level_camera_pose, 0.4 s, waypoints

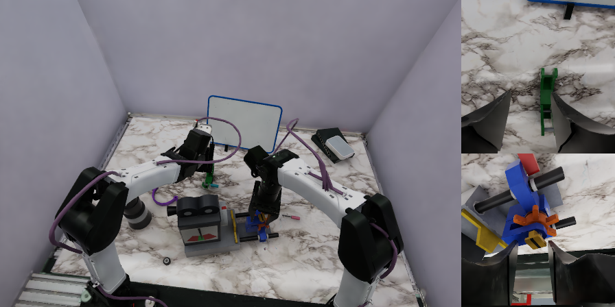R 116 706 318, -1 100 2, 97 2 -24, 40. L -86 703 530, 11 64 76, 99 0 -14, 52. Camera 810, 2 78 63, 100 -3 0
R529677329499600502597502476040 L478676382511564576599500486052

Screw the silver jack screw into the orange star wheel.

R530677330500600499599500515040 L478676383511564576599500486053
